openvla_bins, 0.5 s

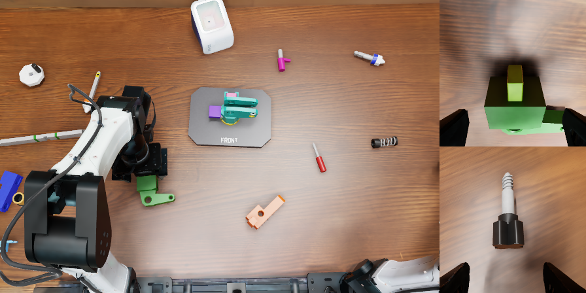R 582 11 874, 25 -27 93, 91 40 -13, 56. L -174 70 869, 2 54 84, 100 -9 3, 72. Camera 896, 0 -31 -95

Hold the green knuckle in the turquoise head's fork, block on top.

128 128 128 128 128 128 150 128 133 136 127 128 128 188
